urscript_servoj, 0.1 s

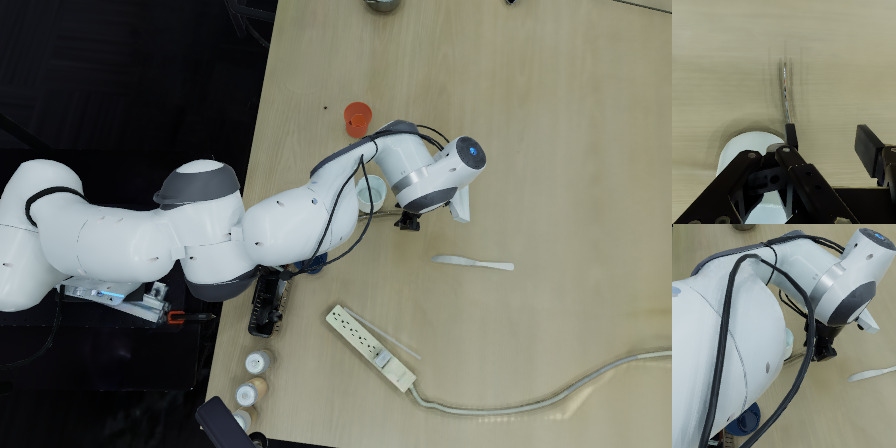R joints -10 67 37 -66 -37 105 -149, 669 139 71, -26 -8 -96, -6 -99 10, 47. Camera 513 -163 1166, 0 24 -97, 100 1 0
servoj([-0.1830, 1.1753, 0.6536, -1.1434, -0.6399, 1.8315, -2.5960])
rq_move(118)

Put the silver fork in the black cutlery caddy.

servoj([-0.1791, 1.1984, 0.6675, -1.1112, -0.6302, 1.8251, -2.6476])
rq_move(116)
